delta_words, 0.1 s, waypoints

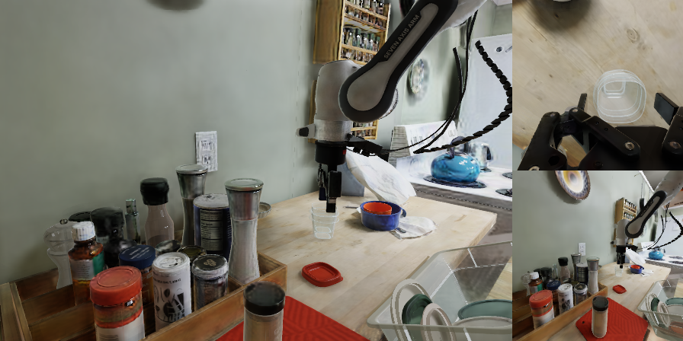R 181 245 721, -1 100 1, -2 1 -100, 88. Camera 325, 0 21 98, 100 -1 0

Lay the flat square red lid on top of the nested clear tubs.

R left 3 up 13 near 10 tipaway 0
